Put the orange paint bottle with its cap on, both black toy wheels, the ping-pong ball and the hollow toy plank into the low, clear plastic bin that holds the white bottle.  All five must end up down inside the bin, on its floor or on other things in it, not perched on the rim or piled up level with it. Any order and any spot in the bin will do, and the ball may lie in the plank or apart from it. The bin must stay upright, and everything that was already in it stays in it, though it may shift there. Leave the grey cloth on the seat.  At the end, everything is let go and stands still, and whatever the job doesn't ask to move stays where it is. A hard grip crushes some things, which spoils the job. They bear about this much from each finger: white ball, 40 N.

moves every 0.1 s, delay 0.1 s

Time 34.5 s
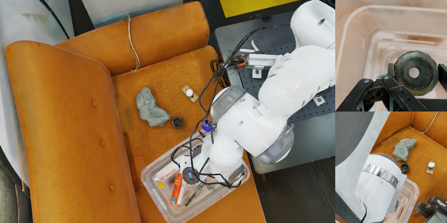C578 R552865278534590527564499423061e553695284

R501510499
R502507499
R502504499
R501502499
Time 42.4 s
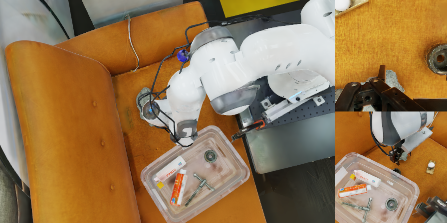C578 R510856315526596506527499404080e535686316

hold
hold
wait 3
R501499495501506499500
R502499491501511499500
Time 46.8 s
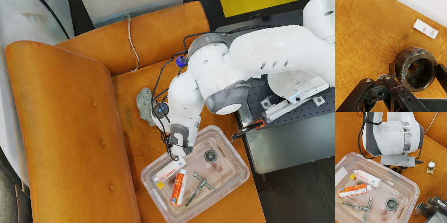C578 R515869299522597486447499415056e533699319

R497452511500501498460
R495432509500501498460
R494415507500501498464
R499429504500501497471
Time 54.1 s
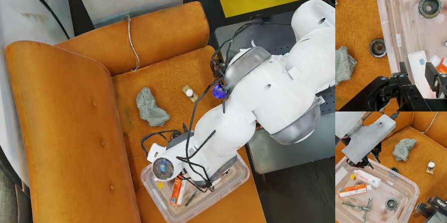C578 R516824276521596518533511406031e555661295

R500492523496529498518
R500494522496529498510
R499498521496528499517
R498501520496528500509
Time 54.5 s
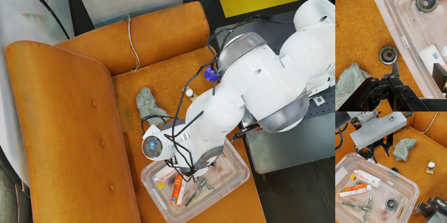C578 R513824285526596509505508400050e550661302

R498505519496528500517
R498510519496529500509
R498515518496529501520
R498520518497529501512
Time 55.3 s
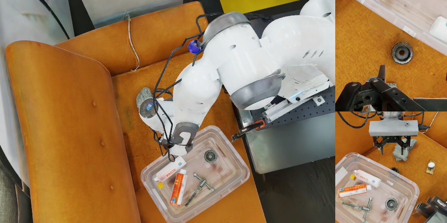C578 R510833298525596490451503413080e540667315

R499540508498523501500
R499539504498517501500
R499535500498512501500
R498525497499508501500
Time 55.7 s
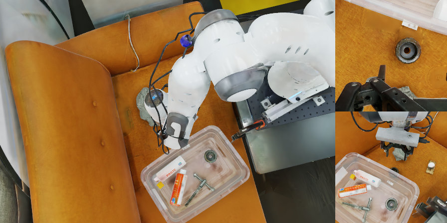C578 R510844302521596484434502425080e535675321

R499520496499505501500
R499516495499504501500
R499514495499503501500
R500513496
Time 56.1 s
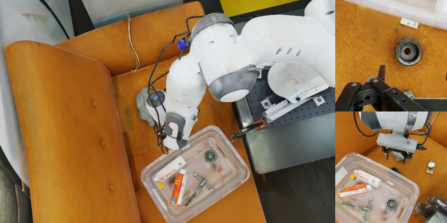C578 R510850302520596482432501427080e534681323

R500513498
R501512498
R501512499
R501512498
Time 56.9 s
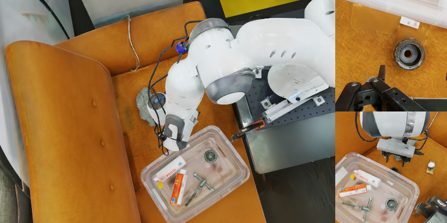C578 R511856301520596482431501428080e533687322

hold
hold
hold
hold
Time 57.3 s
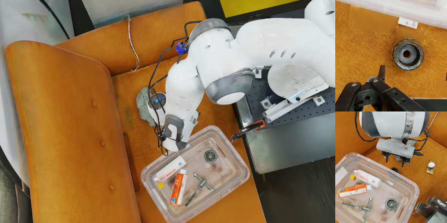C578 R511856301520596481430501429080e533687322

hold
hold
hold
hold
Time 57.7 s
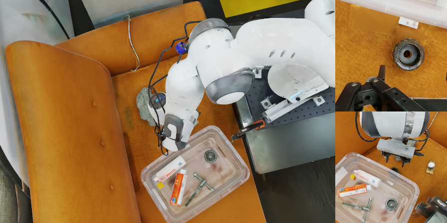C578 R511856301519596481430500429080e533687323

hold
R502508499
R504516497
R506527495
R507533494
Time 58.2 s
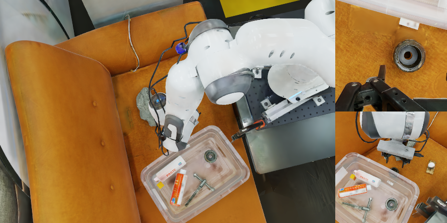C578 R511857300520596481430500428080e533689322

R505532495
R503530495
R501525496
R499521496
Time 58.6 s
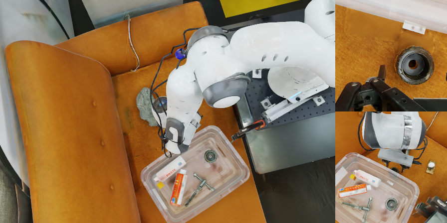C578 R514866299520596481430500429080e532697322

R499518496
R499515497
R500513497
R499510498
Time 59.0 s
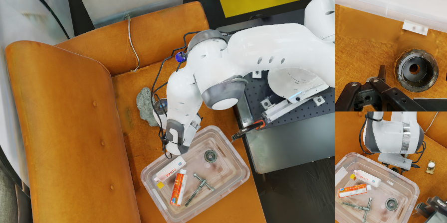C578 R515871298520596480429500429080e532702322

R500509498
R500510498
R500508498
R500507499
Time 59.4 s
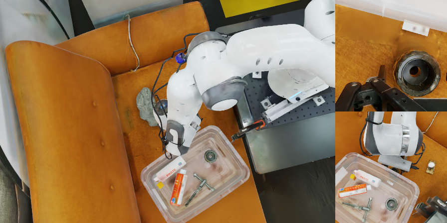C578 R515873298520596480429500429080e533704322

R500505499
R500503500
hold
R499501500
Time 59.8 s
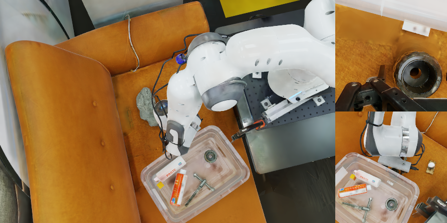C578 R515874297519596480429499429080e533705322

R500501500502499500460
R500501501502499500460
R500501503502499500460
R500501504501500500460
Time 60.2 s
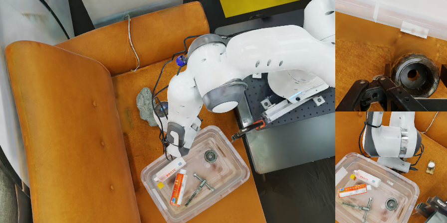C578 R515874296519596480430499428064e533705321

R500501504501501500460
R500500504501501500460
R500500504501501500460
R500500504
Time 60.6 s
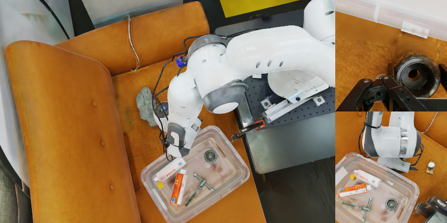C578 R515874296519596481431499428061e533705320

R500500504
R500500504
R500500503
R500500503
R500500503
R500500503
R500500503
R500500503
R500500503
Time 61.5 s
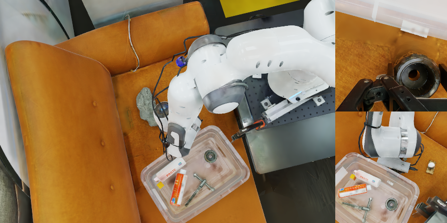C578 R515874297519596481430500428061e533705320

R500500503
R500500503
R498489505
R496478507
R494455509
R493432508500499499490
R495414506499491498490
R501427503499491497490
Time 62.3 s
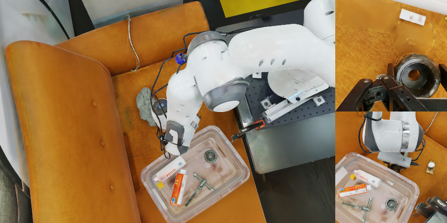C578 R510867300517597483431499428061e533699320

R507423502499485495490
R513427501500479495490
R514426500501474495490
R515427497502471495490
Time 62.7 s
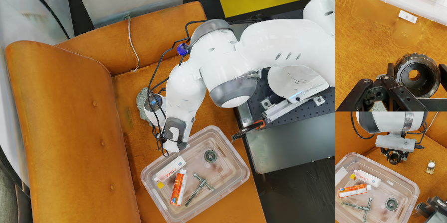C578 R507849301520597486441500419061e535681319

R516429496501470496490
R519432493501470496490
R521436493501470496490
R523440491501470496490
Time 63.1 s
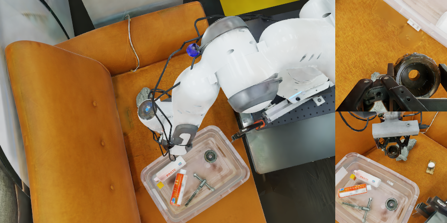C578 R507833299524597495465504406061e541667313

R524443488501469496490
R528448483501469497490
R530453480501469497490
R535463475501470497490
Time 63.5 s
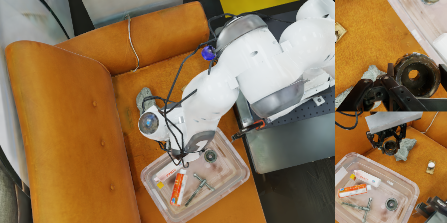C578 R511820295525597506494507400061e549656307

R537472473501470497490
R537487472501470497490
R536498472502470497490
R533510475502470498490
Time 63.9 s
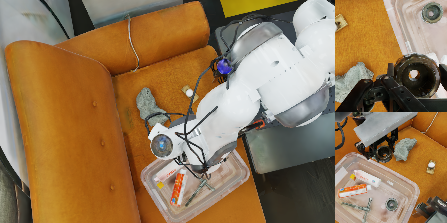C578 R519815285522596515522510403061e557652301

R529519476502471498490
R523529480501473499490
R519536481501474499490
R513541483500476499490
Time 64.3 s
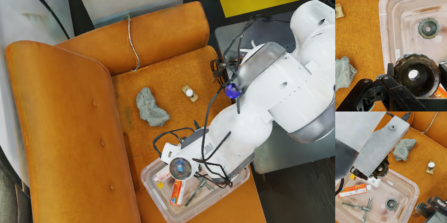C578 R529821277518596523546512412061e561655293

R510544483500478500490
R507546485500483499490
R506548486500488499490
R504549487500492499490
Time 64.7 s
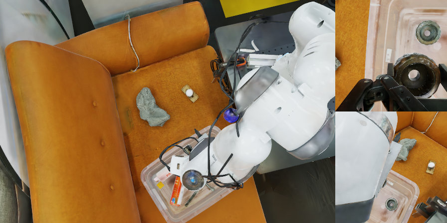C578 R534833273513595527561513422061e562666285

R503550487499494499490
R502550488499496499490
R502551488499497499490
R502537489
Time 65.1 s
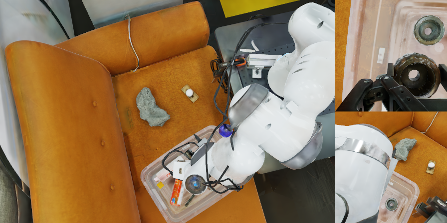C578 R535847271512595528565514425061e561678280

R503535489
R503531489
R503529489
R504522490
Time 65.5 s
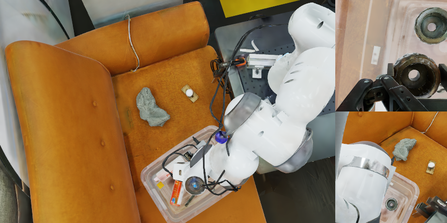C578 R535857271511595528566514426061e560688278

R505520491
R505518491
R506516491
R506514491
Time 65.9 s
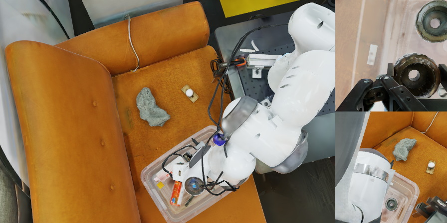C578 R534863271511595528566515426061e560694278

R506513491
R506512491
R506512492
R507512492
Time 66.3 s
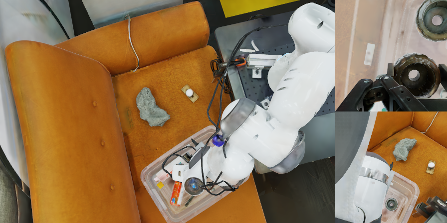C578 R534866270510595528566515427061e560698278

R507509492
R507505492
R507503492
R507501492
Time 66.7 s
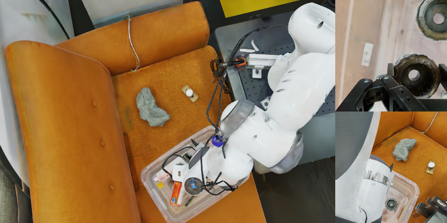C578 R534869270510595528566515427061e560700278

R507500493
R508500493
R507500494
R505500496
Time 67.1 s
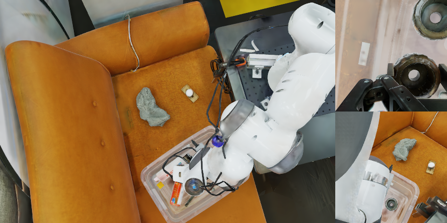C578 R535869269511595528566514427061e560700278

R502499499
hold
hold
hold
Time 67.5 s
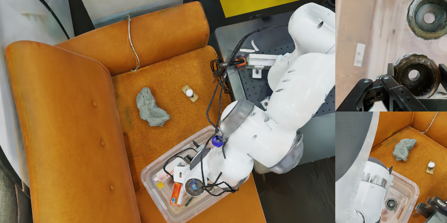C578 R536869268512596527565513425061e560700278

hold
hold
hold
hold
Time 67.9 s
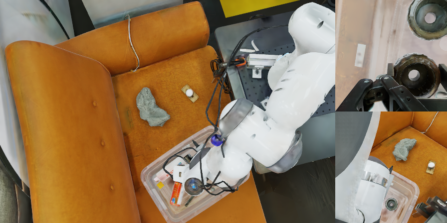C578 R536869268512596527565513425061e560700278

hold
hold
R500499500500500500515
R500498500500500500515
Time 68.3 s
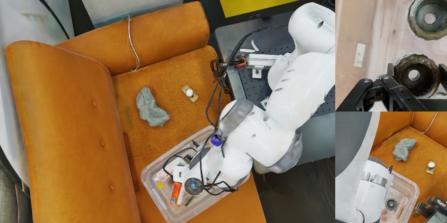C578 R536869268512596527566512426061e560700278

R500498500500500500515
R500498500500500500510
R499487497
R497476495
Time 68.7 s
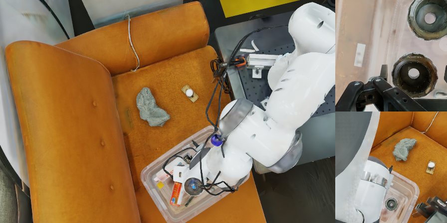C578 R536869268512596527566512426076e560700278

R495455492
R494438492
R494423497
R494416503
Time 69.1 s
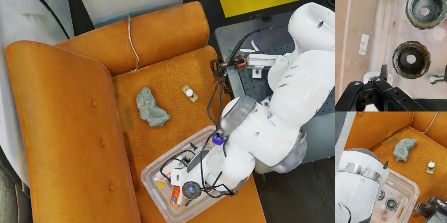C578 R533860264512596526566512426076e560692279

R494416518501507499500
R493419531501514498500
R493434544501520498500
R493447552501522498500
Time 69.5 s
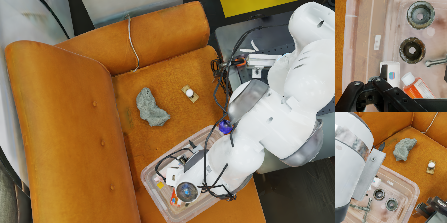C578 R529837265515596525560511421076e560673283

R495464555500523499500
R497476554500523499500
R499487551500524499500
R498493548500524500500
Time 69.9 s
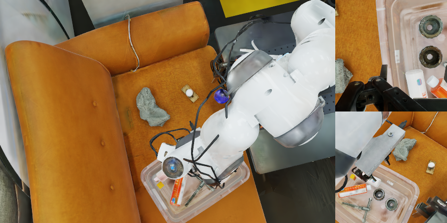C578 R526827281524595521540510409076e556661293

R497498546499525500495
R496500544499526501495
R496503543499527502484
R496505541499527502488
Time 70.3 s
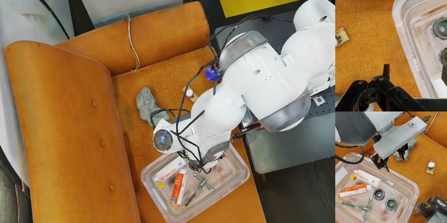C578 R525827295531594514516509402070e550660302

R496508540498527502490
R495510540498527502500
R495514541499527502500
R494517542499527502500
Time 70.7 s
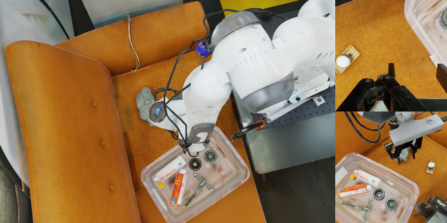C578 R524828308535594503489508401059e545660313

R495521541499526502500
R495523541499526502500
R495525541499525501500
R494526541500524501500
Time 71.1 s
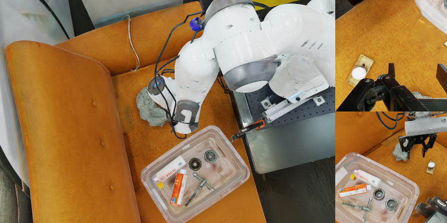C578 R524832321535593492462506408059e539663325

R492527540500523502500
R490528540500522502500
R490529540500520502500
R490530541500519502500
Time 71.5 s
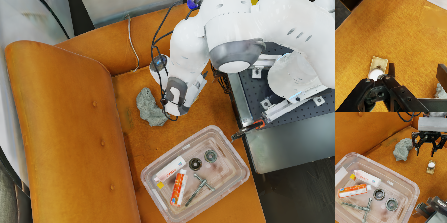C578 R524837333533593483442506419059e536667338

R491532541501517502500
R491533541501515502500
R492532538501510502500
R493530534502506503500
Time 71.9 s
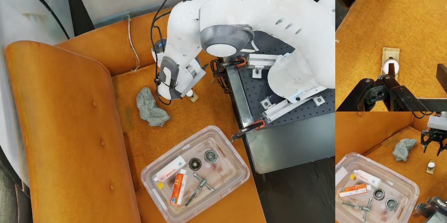C578 R522843345530592476429505430059e534673349

R493527529502503502500
R494522521502502502500
R495520519503501502500
R496518518503500501500
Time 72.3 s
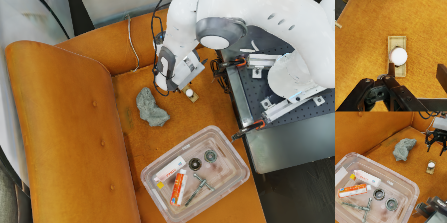C578 R521848352528593474426503433059e533678355

R497517519503500501500
R498516519503500501500
R499515519503500500500
R500515519
